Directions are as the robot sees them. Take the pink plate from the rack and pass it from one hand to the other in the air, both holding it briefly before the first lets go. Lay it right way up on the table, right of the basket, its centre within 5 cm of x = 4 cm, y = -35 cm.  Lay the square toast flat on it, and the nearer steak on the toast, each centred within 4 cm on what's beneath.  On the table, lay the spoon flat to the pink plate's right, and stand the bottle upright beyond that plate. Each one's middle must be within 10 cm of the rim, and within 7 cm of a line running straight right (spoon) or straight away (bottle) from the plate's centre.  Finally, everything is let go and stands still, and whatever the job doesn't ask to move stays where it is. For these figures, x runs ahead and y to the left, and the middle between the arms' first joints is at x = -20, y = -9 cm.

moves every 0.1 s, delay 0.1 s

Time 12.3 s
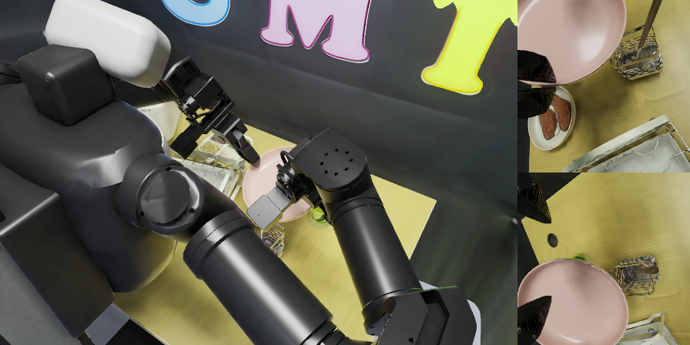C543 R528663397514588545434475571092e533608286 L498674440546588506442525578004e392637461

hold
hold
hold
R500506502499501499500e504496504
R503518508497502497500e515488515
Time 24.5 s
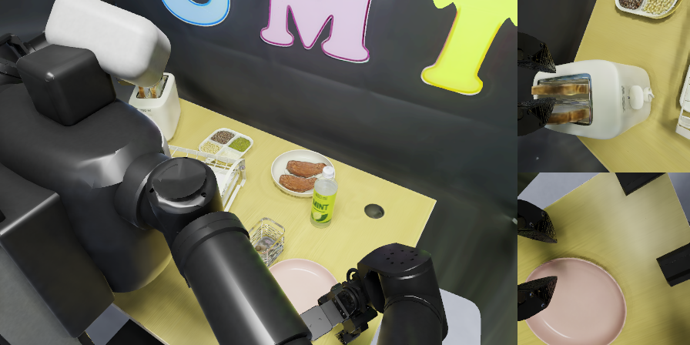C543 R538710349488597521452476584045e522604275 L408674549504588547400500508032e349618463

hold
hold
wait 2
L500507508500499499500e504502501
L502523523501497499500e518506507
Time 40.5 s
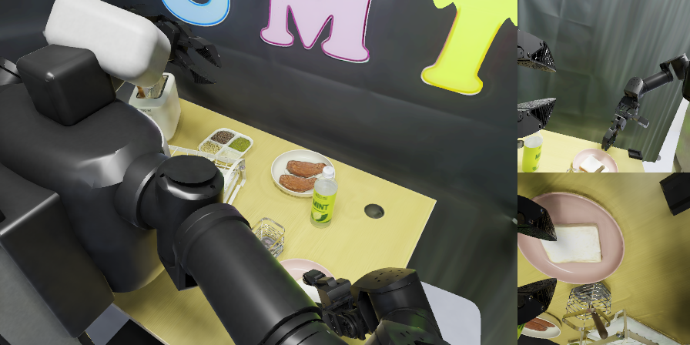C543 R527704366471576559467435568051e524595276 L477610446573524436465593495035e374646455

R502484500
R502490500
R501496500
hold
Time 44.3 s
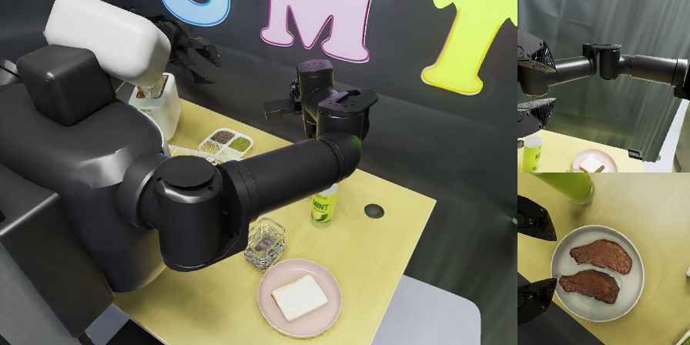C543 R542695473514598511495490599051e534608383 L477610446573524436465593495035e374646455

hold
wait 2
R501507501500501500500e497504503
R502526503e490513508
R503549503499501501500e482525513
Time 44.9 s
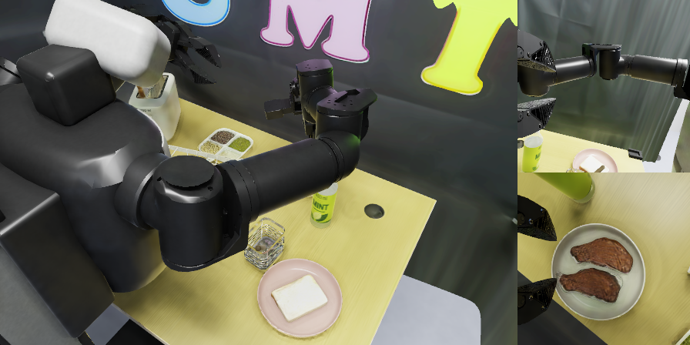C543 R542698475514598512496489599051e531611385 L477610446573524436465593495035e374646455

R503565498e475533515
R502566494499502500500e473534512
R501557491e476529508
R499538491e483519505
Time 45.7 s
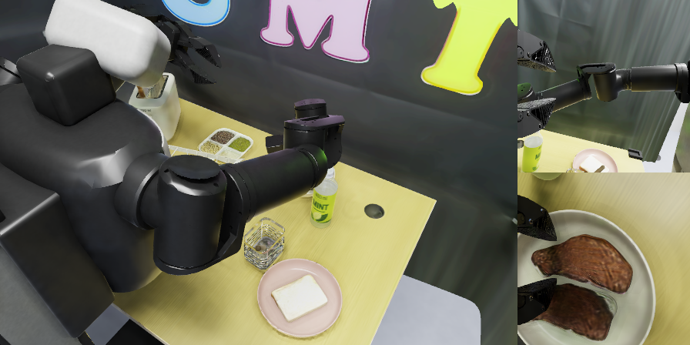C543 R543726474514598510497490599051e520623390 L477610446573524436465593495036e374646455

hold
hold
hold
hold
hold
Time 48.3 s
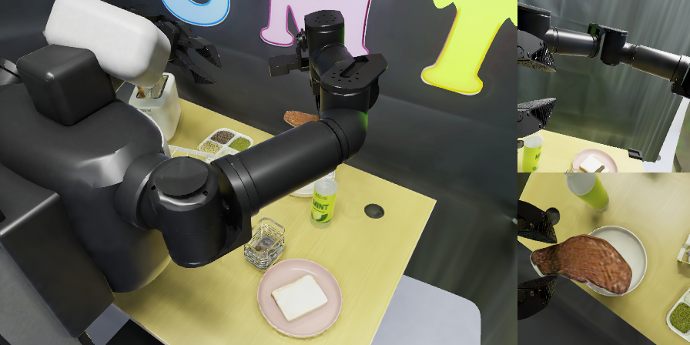C543 R544665477514598510497490599044e535594384 L477610446573524436465593495036e374646455

R501498500
R501498500
R501498500
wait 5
R504500499500499499490e501499498
R517499495500496494490e505495493
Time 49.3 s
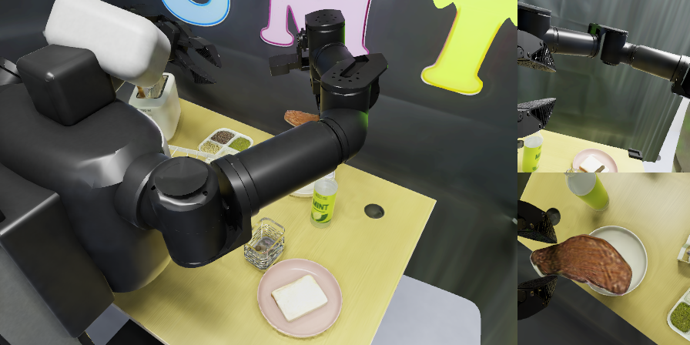C543 R545665477514598510497490599044e535594383 L477610446573524436465593495036e374646455

R534499489501493488490e511491485
R547499480501490483490e517487476
R554502470499487480490e519484469
R556507460496484480490e520483463
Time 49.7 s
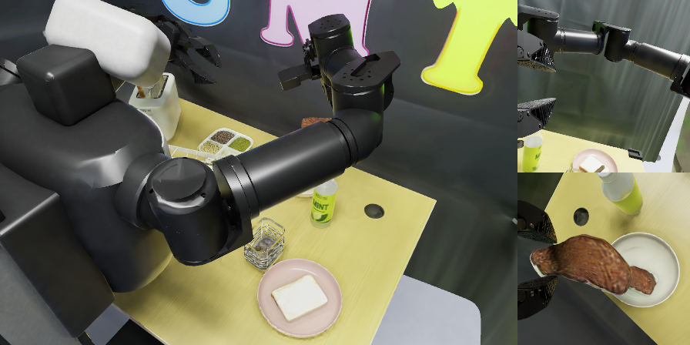C543 R562664470534593515481491598044e541589373 L477610446573524436465593495036e374646455

R554514447493482482490e520483456
R546523434491481486490e520484448
R531534422490479491490e517487443
R512545413488479497490e513491439
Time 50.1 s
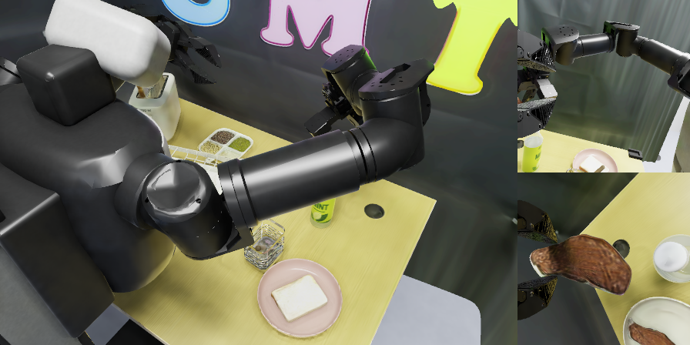C543 R579671449547586518456505590044e548584357 L477610446573524436465593495036e374646455

R489553408487480504490e509497440
R467557409489480509490e505502441
R447556413491481514490e501507443
R430551421492483517490e498512448
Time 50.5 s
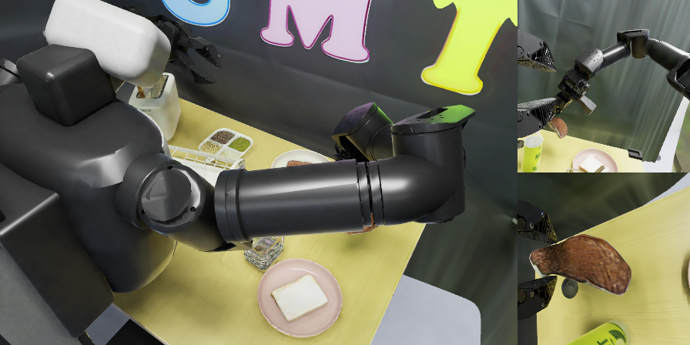C543 R572692413536592518431513571044e551583333 L477610446573524436465593495036e374646455

R421541434495484518490e496515455
R419531447497485518490e494515462
R428521460499488516490e494514471
R443513473500492512490e495512479
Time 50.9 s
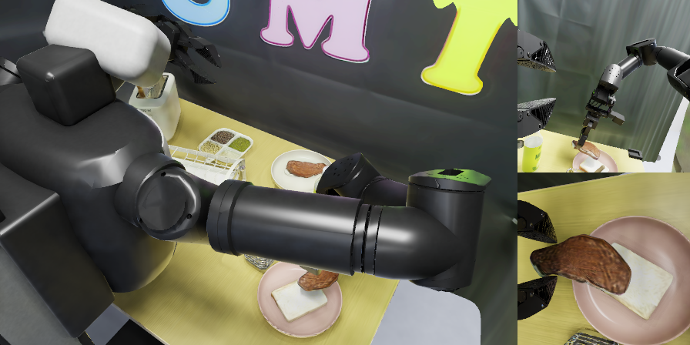C543 R541708388508598517415498553044e549589316 L477610446573524436465593495036e374646455

R465507485500495507490e497508488
R486503494500498503490e499503496
R497501498
R499501498
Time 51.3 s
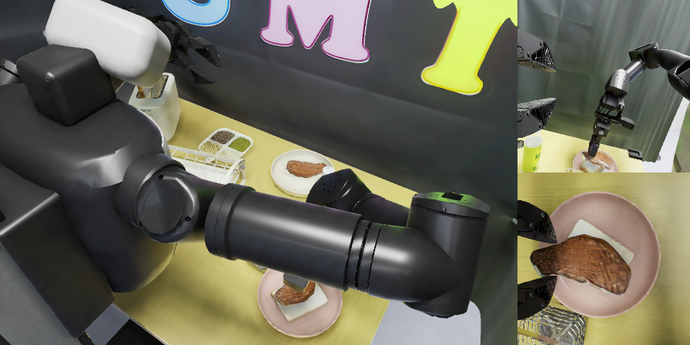C543 R529710383498598517413490548044e548591311 L477610446573524436465593495036e374646455

R499501498
R499501498
hold
hold
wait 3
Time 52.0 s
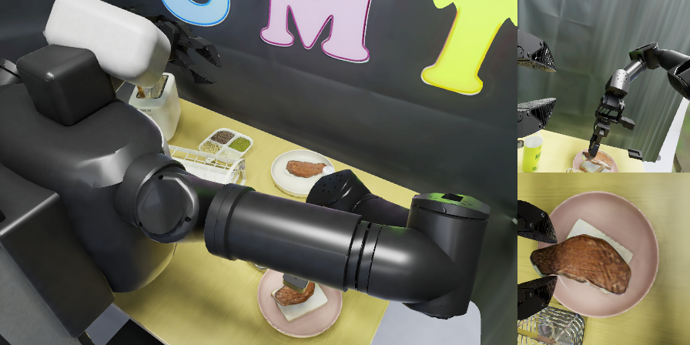C543 R529710382498598517413490548044e549591312 L477610446573524436465593495036e374646455

hold
R502507499e502498507
R503522499e506497520
R501535497e508501531
R496531496e507505528
R496516496e503504514
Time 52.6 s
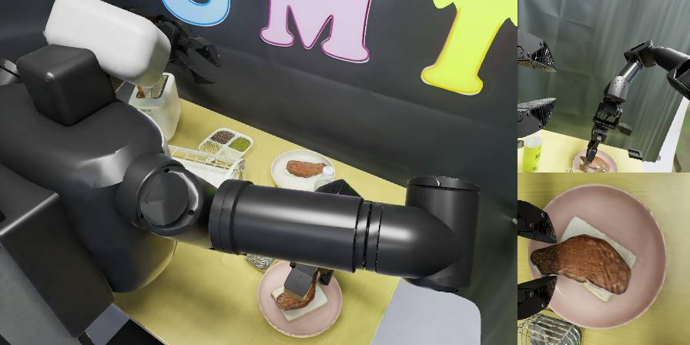C543 R530719383498598518413490548044e550591318 L477610446573524436465593495036e374646455

R498505499
hold
hold
hold
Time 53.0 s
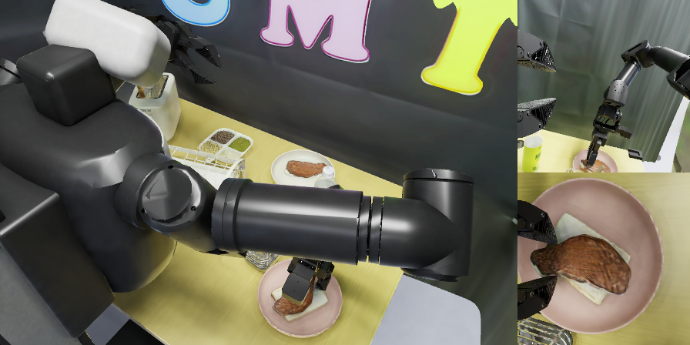C543 R529722382498599517413490547044e551592321 L477610446573524436465593495036e374646455

hold
R501499501500500500514
R501499500500500500514
R500496500500500500512
R500494500500500500505
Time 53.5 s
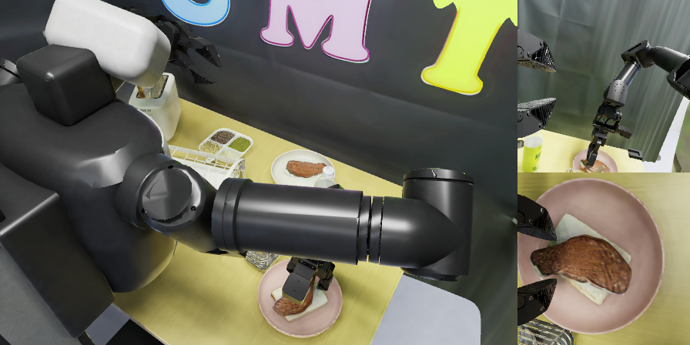C543 R529721382498598517412490547054e551591320 L477610446573524436465593495036e374646455

R500491500
R500489499
R500486500
R500485500
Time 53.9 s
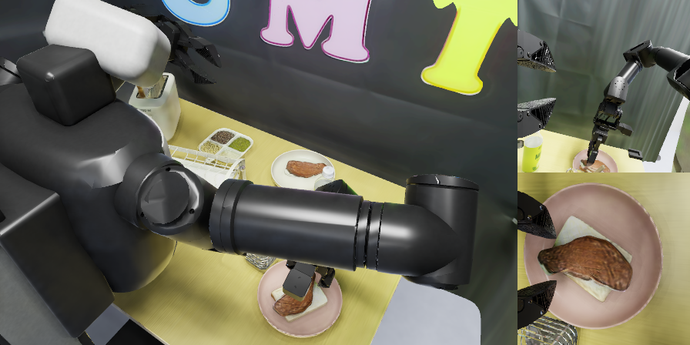C543 R529717382498599517412490547057e550591318 L477610446573524436465593495036e374646455

R500490501
R500490501500500500489
R499488499500500500489
R500485501500500500492
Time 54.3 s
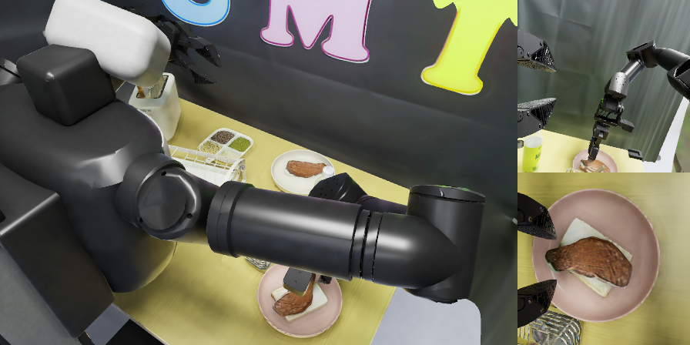C543 R529713382498599517412490547052e549591314 L477610446573524436465593495036e374646455

R499485500
R500485501
R499486501501500500493
R500485501501500500493
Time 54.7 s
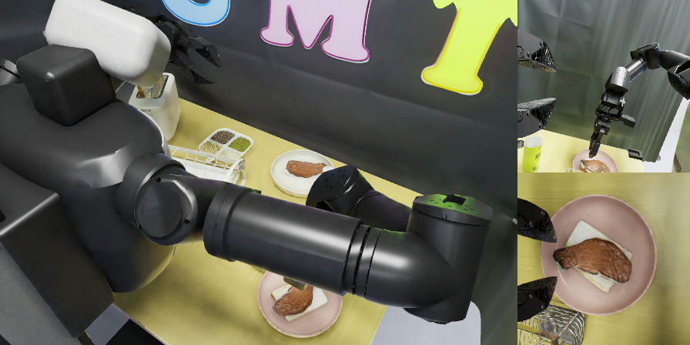C543 R529707382498599516412491547046e547592309 L477610446573524436465593495036e374646455

R500486502501500501495
R500491503
R501497501
hold
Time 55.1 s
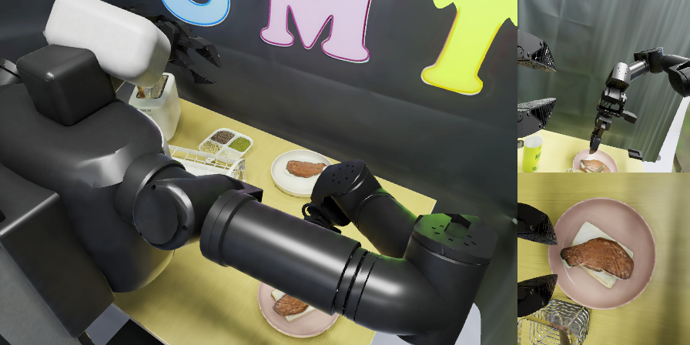C543 R529703382498598518412489547040e546596304 L477610446573524436465593495036e374646455

hold
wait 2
R499499498499501501500e502494504
R497497495496501503500e504487510
R495494493494501506500e506480518
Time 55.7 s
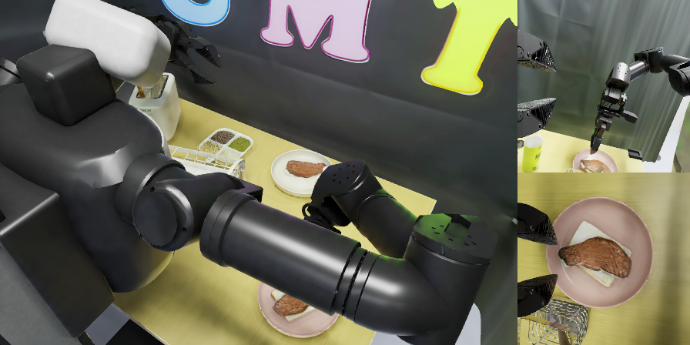C543 R528702382496599516413489548040e546594305 L477610446573524436465593495036e374646455

R490491493492502509500e507474525
R486487496490502510500e508471533
R480484502490502512500e507471540
R475482510491503513500e505473544
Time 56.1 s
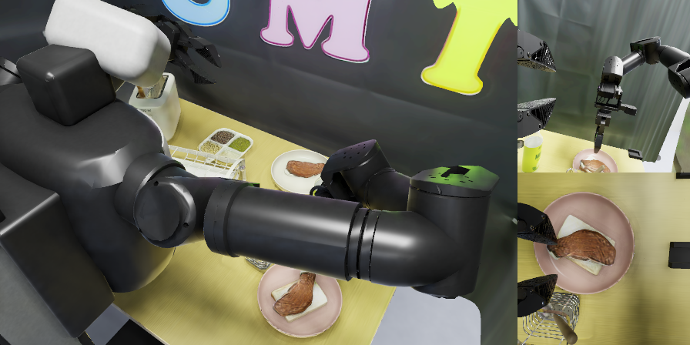C543 R523697380482598505417482553040e549584315 L477610446573524436465593495036e374646455

R472482516492503513500e502477545
R469482520494503512500e500481544
R469485520495503510500e498486539
R474488517496502508500e497491532
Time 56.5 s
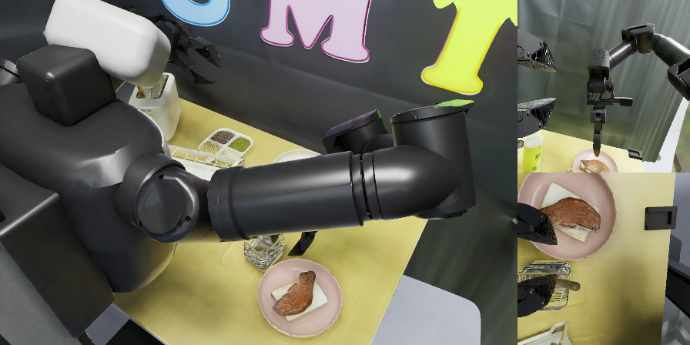C543 R510689387464593496424473559040e549575332 L477610446573524436465593495036e374646455

R483494511498500505500e498496520
R494499504e499500509
R497500500
hold
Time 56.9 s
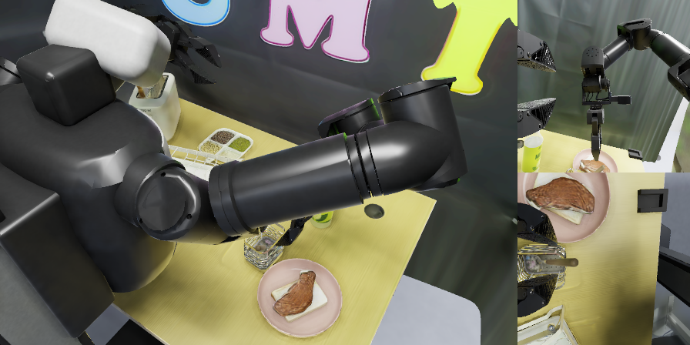C543 R505687391458591494426470561040e549573340 L477610446573524436465593495036e374646455

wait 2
R493512500e501505507
R480534498499501500500e503516515
R476538495e504520516
R483520493e502512508
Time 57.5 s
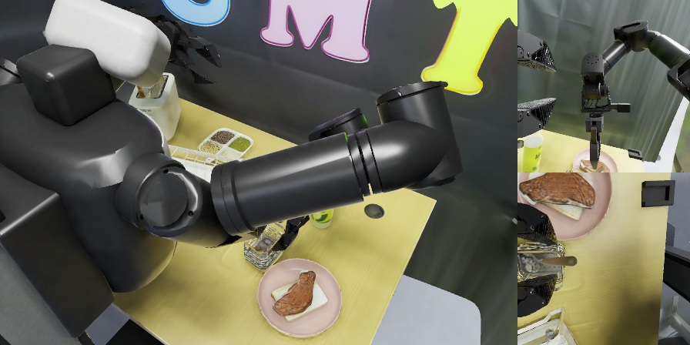C543 R501695391459591495427471562040e549576343 L477610446573524436465593495036e374646455

R494505498
hold
hold
hold
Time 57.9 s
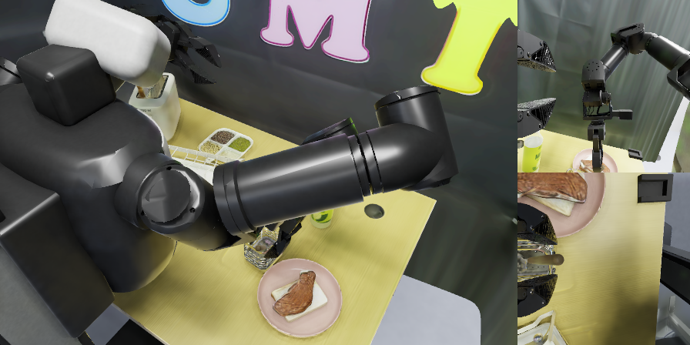C543 R498698390458591494427471562040e550579345 L477610446573524436465593495036e374646455

hold
R500500500501500500460
R500500500501500500460
R500500500500501501470
R501500501500501500486
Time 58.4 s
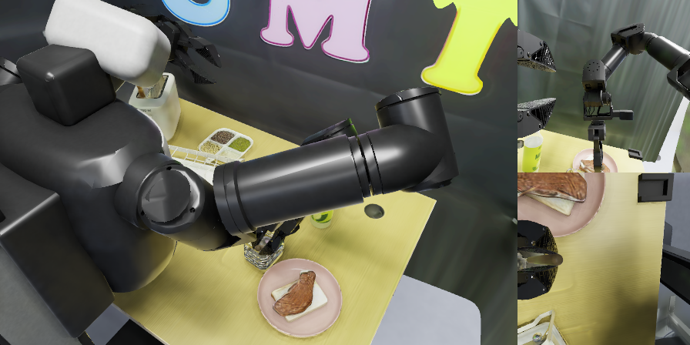C543 R498698390458591495427470562014e550579344 L477610446573524436465593495036e374646455

R501500500500500500486
R500500499500500500486
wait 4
R501496500e499497499
R502484499e498488495
R503469498499500499490e495478490
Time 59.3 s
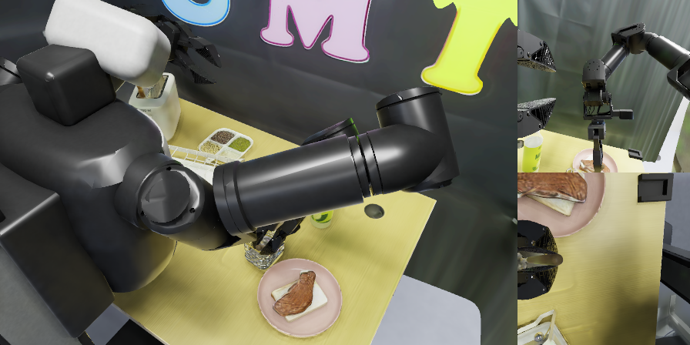C543 R498697390458590494427470562014e549577343 L477610446573524436465593495036e374646455

R503458497e492470485
R502450495e489465480
R500447493e486465475
R498450493e485468474
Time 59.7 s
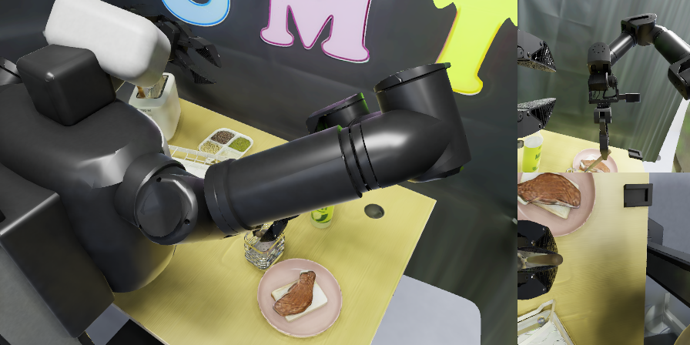C543 R498677387458591493427471562014e545565336 L477610446573524436465593495036e374646455

R496456492e485474475
R496465493502500500490e487480478
R497478496e492488486
R499491498e496495494
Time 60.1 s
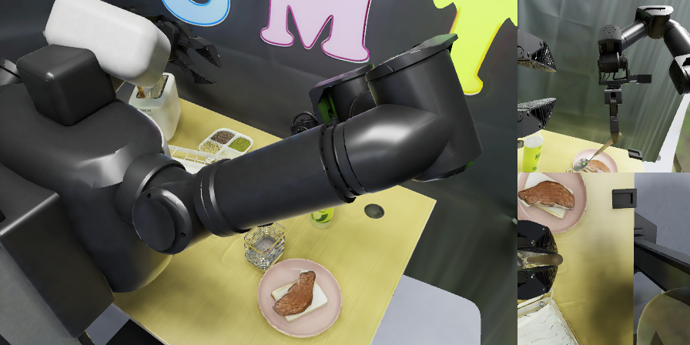C543 R496662384458591495427470562014e541557328 L477610446573524436465593495036e374646455

R500498499
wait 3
R499501500e501501501
R498503501501499501490e503505499
R497505502503498502490e506510497
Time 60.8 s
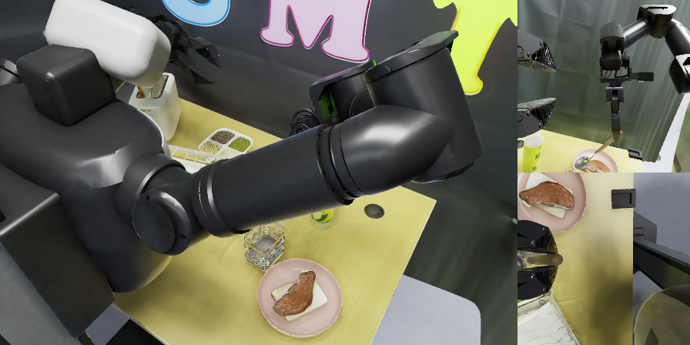C543 R496662384458591495427469561014e541557326 L477610446573524436465593495036e374646455

R495508503505497503490e508516494
R493510504507496504490e510521492
R491512505508495504490e511526489
R490513507510495504490e511530487
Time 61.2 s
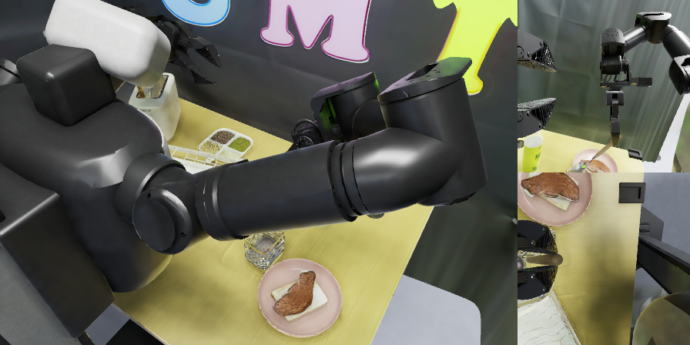C543 R495666385455589500425462555014e544563323 L477610446573524436465593495036e374646455

R489514509512496505490e510533484
R490515511513497505490e508537481
R491515512514498504490e506541478
R493514514515499504490e502543475
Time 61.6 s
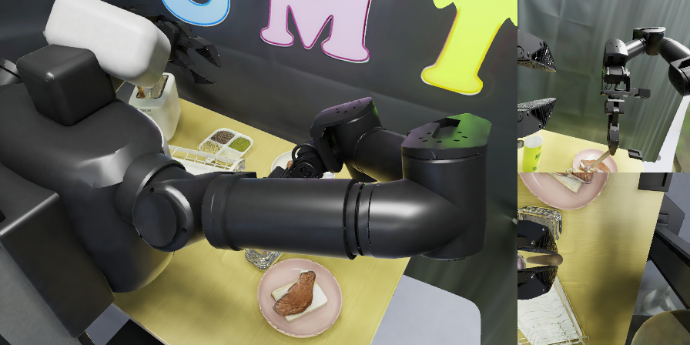C543 R491673390450585515425449541014e547579315 L477610446573524436465593495036e374646455

R495514516516500503490e498544473
R499514516516502502490e493544471
R503514515516504501490e488543468
R509514514516505499490e482542466
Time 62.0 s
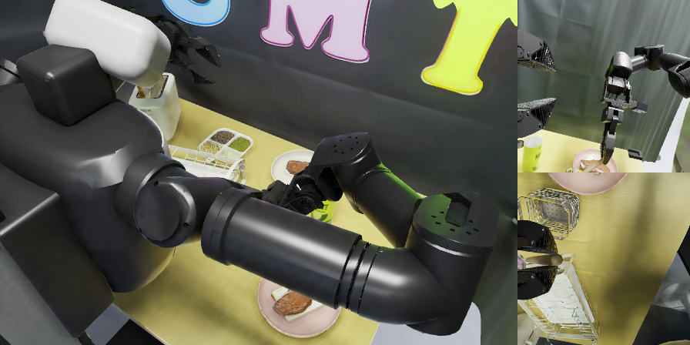C543 R491679395449579533426440529014e546595305 L477610446573524436465593495036e374646455

R515515511515507498490e477538464
R519514509514508497490e472536464
R525515504512510495490e466532464
R530517498510511493490e461527464
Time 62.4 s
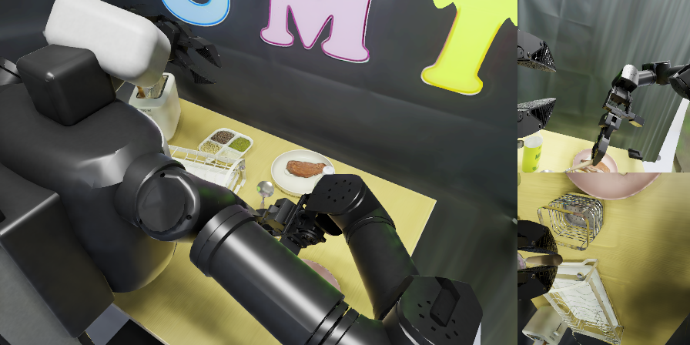C543 R499685400457573554425438523014e535610290 L477610446573524436465593495036e374646455

R535518491508512491490e457522465
R538518483506512490490e454517466
R540518475504512489490e451511468
R541519467501512488490e450506472
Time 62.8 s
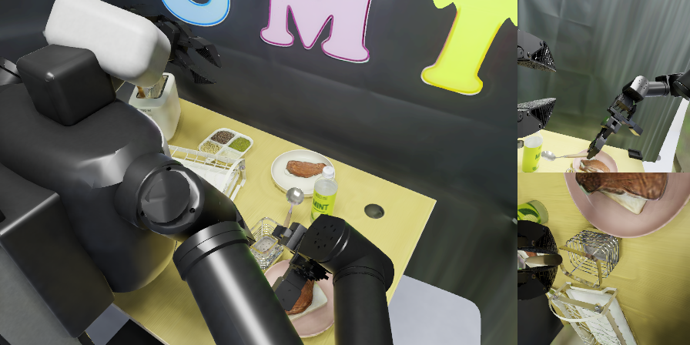C543 R517694393480571568420449531014e515619275 L477610446573524436465593495036e374646455

R540518460499512488490e450502475
R538517454497511488490e451498479
R535515449495511489490e453495483
R531513447493510490490e456492486
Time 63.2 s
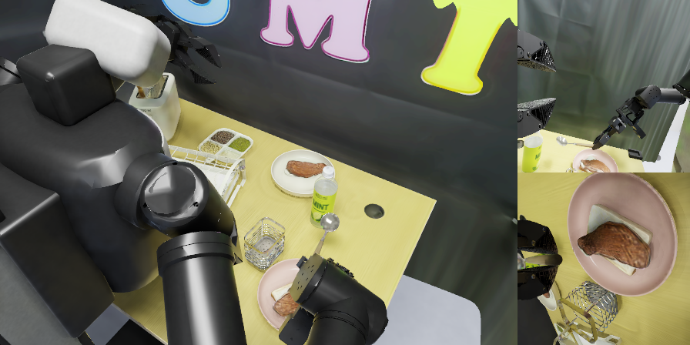C543 R533702375504575566418465545014e496620266 L477610446573524436465593495036e374646455

R527510447493508490490e460491489
R523508448492507491490e463490492
R518505451492507492490e468489494
R514503457493505494490e473490496
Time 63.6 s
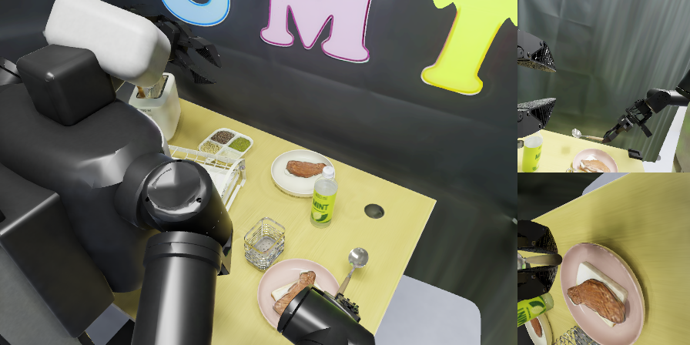C543 R543705354521580556420482557014e481617263 L477610446573524436465593495036e374646455

R510502465494504495490e478492497
R507501474496503496490e484493498
R503499485498501498490e490495499
R502499493e496498500
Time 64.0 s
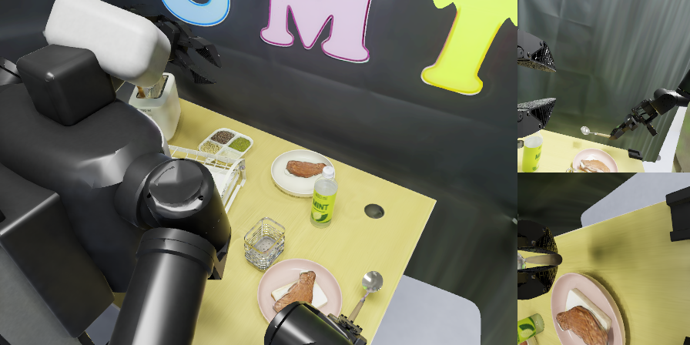C543 R545706344527582550421489561014e474614262 L477610446573524436465593495036e374646455

R501499498
hold
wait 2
R503511498500501500490e501506502
R505539498e506519505
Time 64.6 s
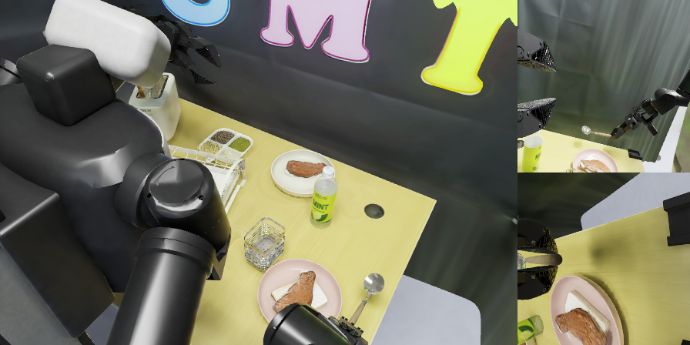C543 R546707343528582549421490561014e474616262 L477610446573524436465593495036e374646455

R500561501e510529509
R492554503e508524508
R491527504e504512504
R498506503
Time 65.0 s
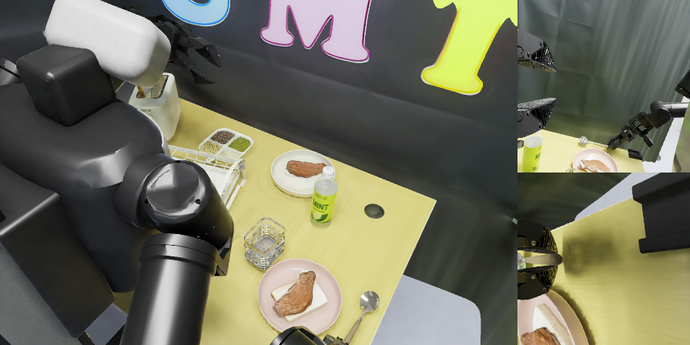C543 R546725342528582549422490562014e476623264 L477610446573524436465593495036e374646455

R502500501
hold
hold
hold
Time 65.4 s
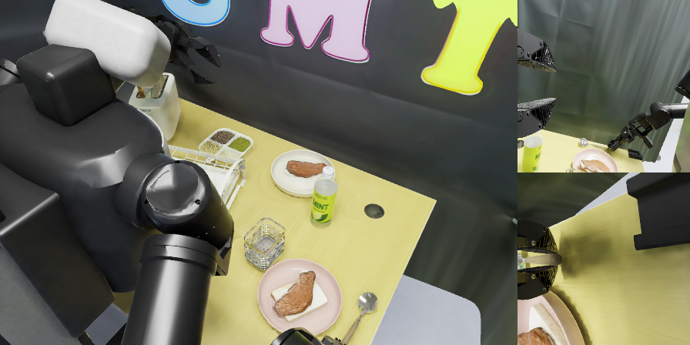C543 R545726343528582549422489561014e476623264 L477610446573524436465593495036e374646455

R501499501500499500514
R500499501500499500512
R500497500500500500513
R500495500500500500507
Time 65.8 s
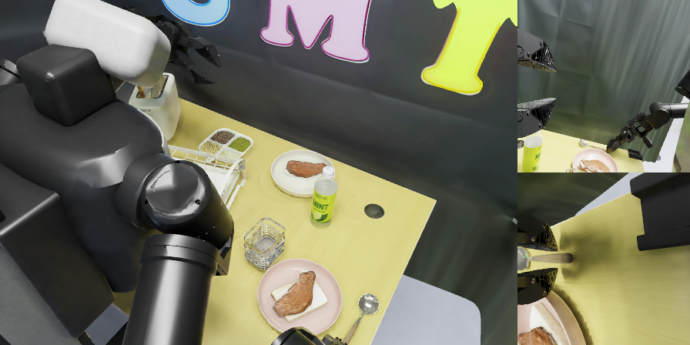C543 R546725343528582550421490561025e477623264 L477610446573524436465593495036e374646455

R499492499499500500508
R499490498499500500506
R499489498500500500513
R499489498500500500510
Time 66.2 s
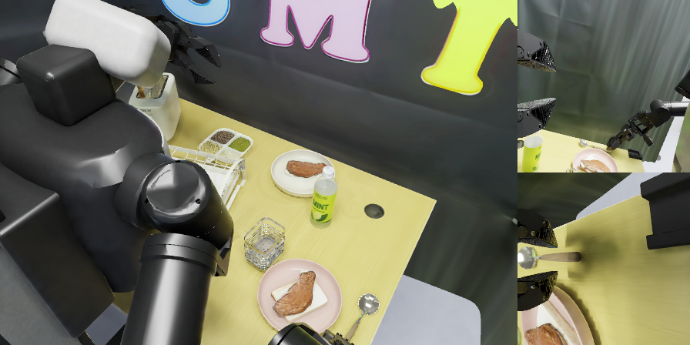C543 R546721343528582550421490561035e476621264 L477610446573524436465593495036e374646455

R498487498500500501526
R499486499500500501522
R499491498499500500515
R499491498499500500526
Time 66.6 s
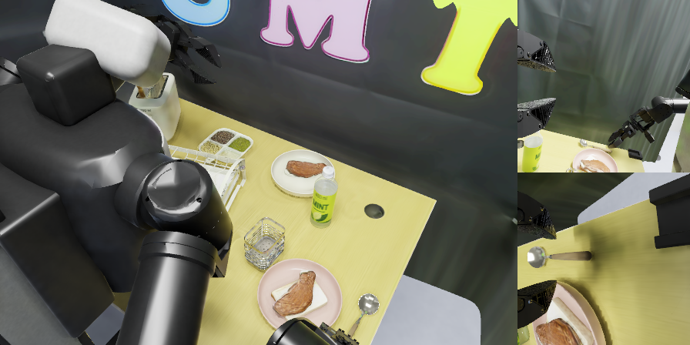C543 R546717343528582550421490561060e475619263 L477610446573524436465593495036e374646455

R498488498500500500522
R500491499500500500516
R499494499500500501516
R499494499499500500512
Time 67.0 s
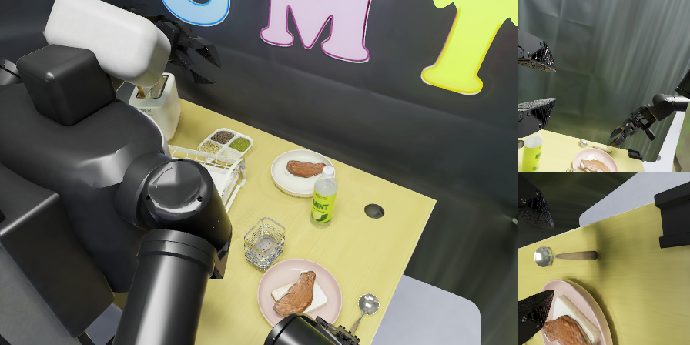C543 R546713343528582550421490561082e475617262 L477610446573524436465593495036e374646455

R499496499499500500508
R498499499
R499500498
R499500498
